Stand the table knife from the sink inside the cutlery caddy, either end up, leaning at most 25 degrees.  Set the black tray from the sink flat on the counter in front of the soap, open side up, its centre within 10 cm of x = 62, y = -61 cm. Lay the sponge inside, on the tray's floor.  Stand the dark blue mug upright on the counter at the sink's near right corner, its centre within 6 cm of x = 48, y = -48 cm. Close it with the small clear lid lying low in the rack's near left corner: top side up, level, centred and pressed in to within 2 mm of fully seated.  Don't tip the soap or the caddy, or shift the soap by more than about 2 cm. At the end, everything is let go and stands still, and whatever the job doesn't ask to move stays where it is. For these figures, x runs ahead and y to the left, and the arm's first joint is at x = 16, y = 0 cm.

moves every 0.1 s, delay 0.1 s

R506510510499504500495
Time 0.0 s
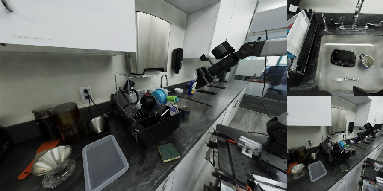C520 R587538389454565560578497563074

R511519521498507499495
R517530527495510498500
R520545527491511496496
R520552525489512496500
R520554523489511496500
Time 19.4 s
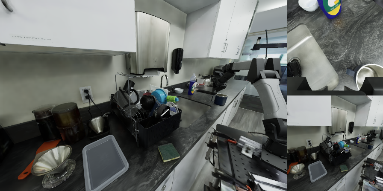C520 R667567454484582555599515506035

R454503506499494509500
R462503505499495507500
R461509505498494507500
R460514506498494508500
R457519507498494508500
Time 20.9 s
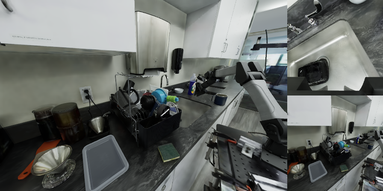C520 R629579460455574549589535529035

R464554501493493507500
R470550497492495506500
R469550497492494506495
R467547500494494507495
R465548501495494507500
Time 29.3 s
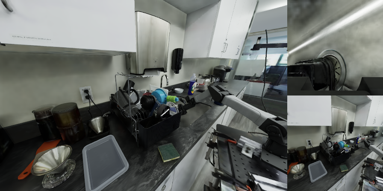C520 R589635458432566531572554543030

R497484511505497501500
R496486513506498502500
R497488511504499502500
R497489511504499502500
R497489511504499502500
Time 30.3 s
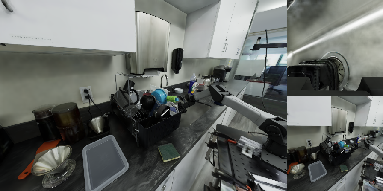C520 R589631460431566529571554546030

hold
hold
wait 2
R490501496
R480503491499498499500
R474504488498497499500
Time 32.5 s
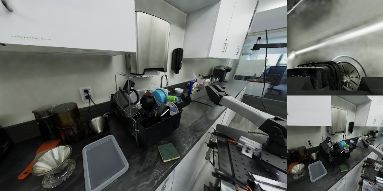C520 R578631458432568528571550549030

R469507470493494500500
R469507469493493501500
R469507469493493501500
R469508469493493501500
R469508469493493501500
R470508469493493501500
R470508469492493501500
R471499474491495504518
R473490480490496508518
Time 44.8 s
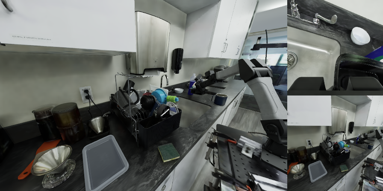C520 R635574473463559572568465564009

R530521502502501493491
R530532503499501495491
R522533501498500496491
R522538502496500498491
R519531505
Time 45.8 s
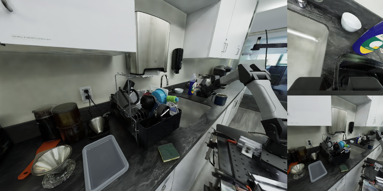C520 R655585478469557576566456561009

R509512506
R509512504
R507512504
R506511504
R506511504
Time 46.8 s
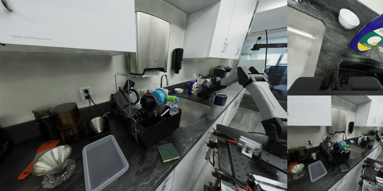C520 R659588480468557576566455561009

R501507501
R500506500
R500504501
R500501500
hold
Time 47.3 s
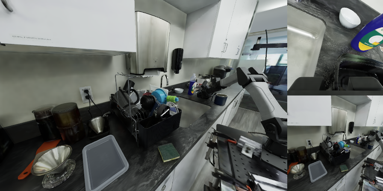C520 R659590481468557576565455561009

hold
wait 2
R500505499
R500510499
R500515498
R500521496
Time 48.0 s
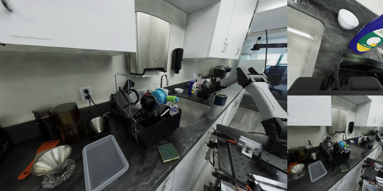C520 R660589482468555577565454560009

R499525494497500501491
R499526493497500501491
R499523492496500501527
R498520491495500501527
R499516491496500501523
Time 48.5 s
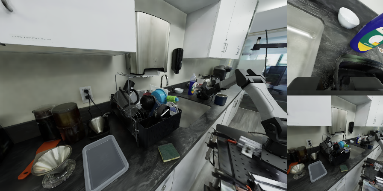C520 R660593483468554578565452559023

R499514491496500501500
R499515491496500501500
R499514491496500501500
R499512493497500501500
R503491492
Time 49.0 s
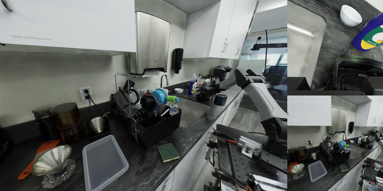C520 R660595482468555577565453560036

R506472490
R510454490
R512433493504500499500
R501431488504500499500
R489434484504500498500
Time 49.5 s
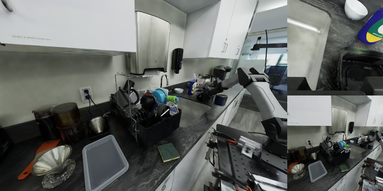C520 R662594475467562571566461564036

R477444477502499499500
R480461482
R475470479499499500500
R472473474497500500500
R469469469496500500500
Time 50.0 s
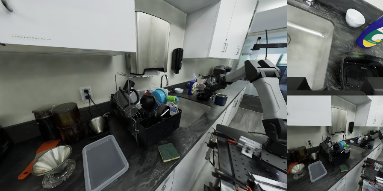C520 R657583466465563569565464566036

R477465481
R478462482501501499500
R477465476499502500500
R473468469496502500500
R478470479
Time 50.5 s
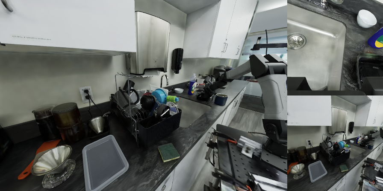C520 R649579456463568564565469570036

R477469479499501500500
R477471474498502500500
R473471468497502500500
R478472478
R478472478500501500500
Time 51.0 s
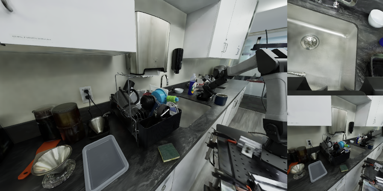C520 R639574445462572557564476573036

R478475473498501500500
R474476466497500501500
R479476476
R479477476501500501500
R477480471500499501500
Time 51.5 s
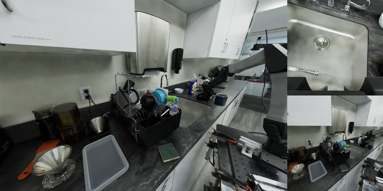C520 R630569434459575552563482576036

R472482464499498502500
R479482475
R480483475502499502500
R478485470502498503500
R471486464501496504500
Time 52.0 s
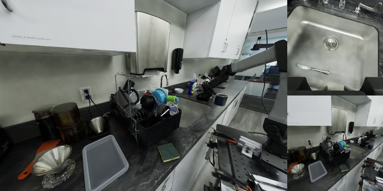C520 R622568423455576548560486579036

R477484476503497504500
R477484476504496505500
R475487472503495505500
R469489463502493506500
R475487474503495505500
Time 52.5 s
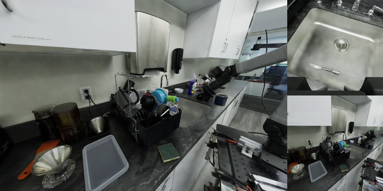C520 R614568411450574544556489582036

R476488474503496506500
R475489471504495506500
R470491463503494507500
R477489473502495506500
R477490473502496506500
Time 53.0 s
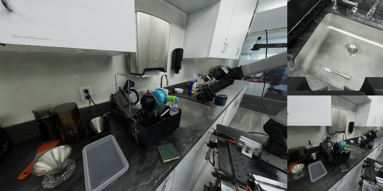C520 R604568399442571541549490587036

R475491470502495506500
R471493462501493506500
R479491473502496505500
R480492474502496506538
R477493470502496506538
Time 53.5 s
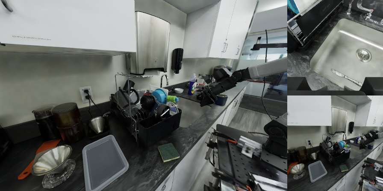C520 R596568388435567536542492590043

R473494463501494507523
R481493473501497505500
R483494474501497505500
R480495471502496505500
R476496464502494505500
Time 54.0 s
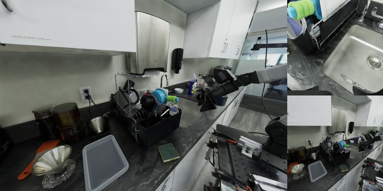C520 R588568378429563531535493594074

R484495475502497504500
R485495476502497504500
R483496473503495504500
R479497465504492505500
R486497476503496504500
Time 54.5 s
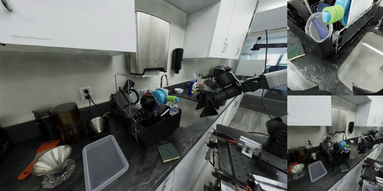C520 R578569363421558522521492597074

R487497476503496503500
R484497472504494504500
R479497465505490505500
R487497476503494504500
R487497476503495504500
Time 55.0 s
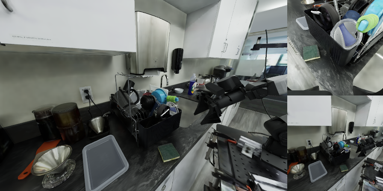C520 R570570352417554513508489599074

R484497472504493504500
R480499464505490505500
R487500476503494503500
R488503477503495502500
R484502474504493503500
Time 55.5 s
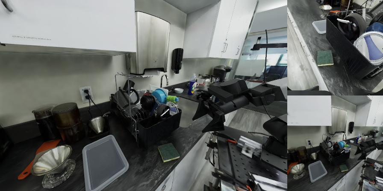C520 R563571339413549502493484599074

R480502466504490504500
R488502477503494502500
R484508483502496501500
R477510485503496502500
R476513484503495501500
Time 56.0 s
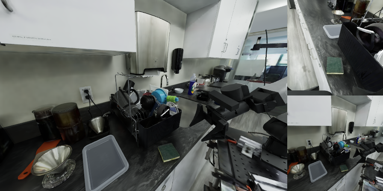C520 R555573328411545492481480596074

R478511490502497501500
R478505498502500503500
R478501501502501503500
R479496501502501504500
R479491500502501505500
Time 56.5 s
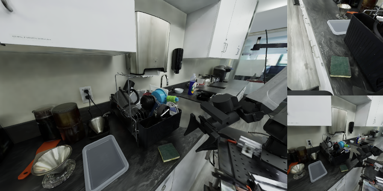C520 R549584325413549488476480595074

R479486500502500506500
R479486500502500506500
R480486500502500506500
R480487500502501505500
R480487500502501505500
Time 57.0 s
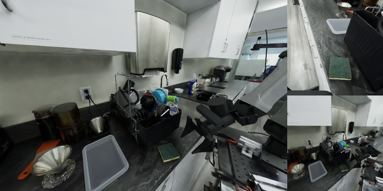C520 R546587326413548489476480595074

R482485500502500505500
R484483500502500506500
R486481500502500506500
R487482500502501505500
R487482500501501505500
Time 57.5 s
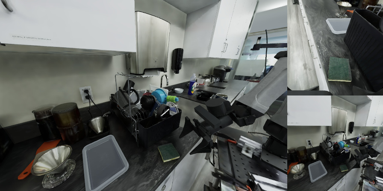C520 R545587326413548489476480595074

R487482499501501505500
R490485499501501504500
R494490499
R498494500
R499495501
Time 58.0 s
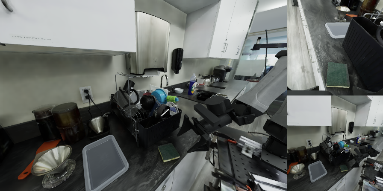C520 R541584326412546490477477595074

R499496500
R499496500
R499498499
hold
hold
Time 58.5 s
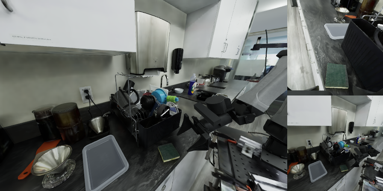C520 R541583326411545490478477595074

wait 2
R489508498
R480515496500499500500
R479520496
R485525498
R487523499
R487520499
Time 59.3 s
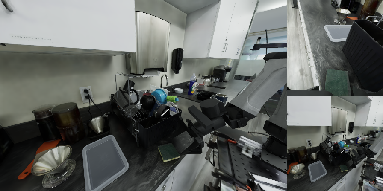C520 R534586324411543489477477595074

R490518499
R494516499
R496515500
R496515501
R495516502
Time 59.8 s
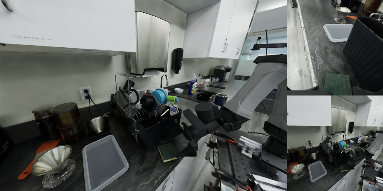C520 R530589324411543489477477595074

R495517502
R496517502
R498515502
R500513502
R501511502
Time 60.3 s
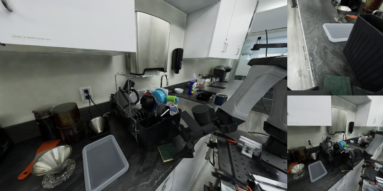C520 R527592324411543489477477595074

R501511502
R501511502
R502510502
R502505501
R501502500
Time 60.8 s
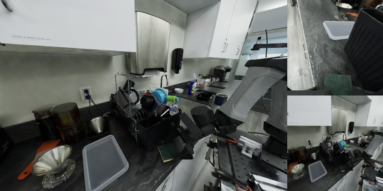C520 R527594324411545489477477595074

hold
R501502500
R501502500
hold
hold
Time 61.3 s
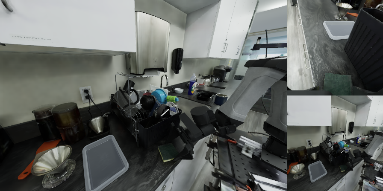C520 R527594324411545489477477595074

hold
R500502503
R499503506
R498503508
R497502511
R496502509499499501500
R496503506
R497502503
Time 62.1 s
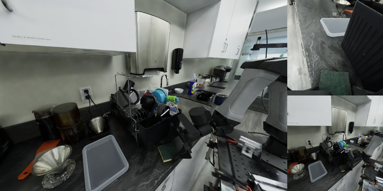C520 R527597327412546490478478595074

R498503502497498500500
R497502502495498500500
R497503502493499500500
R498505501491499499500
R499504500493499499500
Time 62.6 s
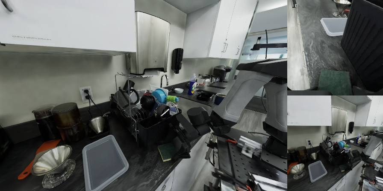C520 R527598328412545487477482596074

R499503500496500499500
R499502500
R499502500
R499502500
R499502500
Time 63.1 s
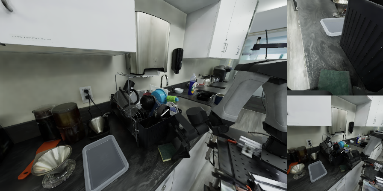C520 R527598328412545485477486596074

hold
hold
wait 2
R501501500499499499482
R501501500499499499482
R501501501500500500490
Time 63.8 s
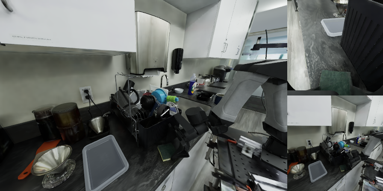C520 R526599327412545484476488596065

R501500502501501500492
R501501502501501500493
R501500502500501500493
R507484500501501500490
R513467498503501500490
R518451496504501502490
R517439495505500506490
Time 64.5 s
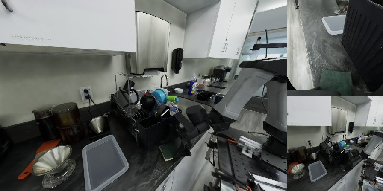C520 R529596327414549484476489596063

R524443504504503505490
R533454512503507502490
R538469518501510500504
R537478525500512500500
R537483527498513499490
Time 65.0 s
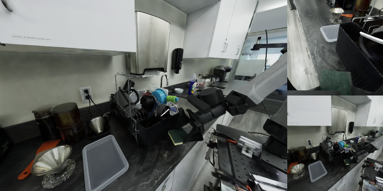C520 R540577331413548491483486598063

R528489519498510499490
R527488518498510500490
R531489519497510499490
R537488523497512498504
R527488516498509500500
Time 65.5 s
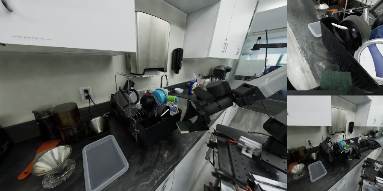C520 R552572341415552504498489599063

R526489515498509501490
R530491518497510499490
R535490523497512498490
R524490515498508500490
R520488515499508502504
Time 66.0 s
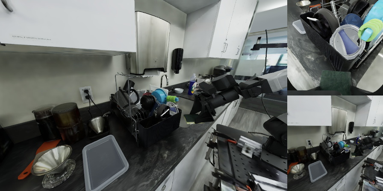C520 R564569352419556516515492599063

R522486519498509502500
R527484524498512502490
R524481527499512504490
R521478529501513505490
R518478529501512505490
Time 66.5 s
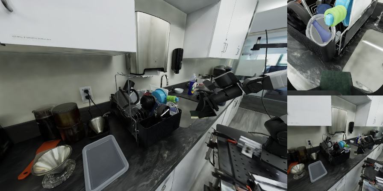C520 R576569362426560529533495594063

R518480530501513505504
R519481532501513505500
R518483530501513504490
R518485531501513503490
R518487532500514503490
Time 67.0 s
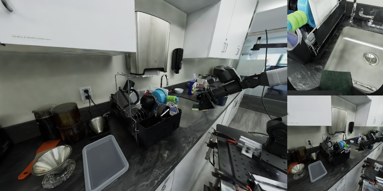C520 R586566375432559544552496586063

R518488531500514503504
R519487532501515502500
R520486535502516502490
R520485536502516502490
R521485537503517502490
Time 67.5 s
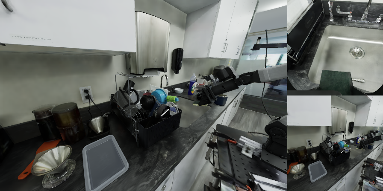C520 R595565388442561554568499573063

R522485538503518502504
R521485537503517501500
R522486538502518501490
R523485539503518501490
R523485538503518501490
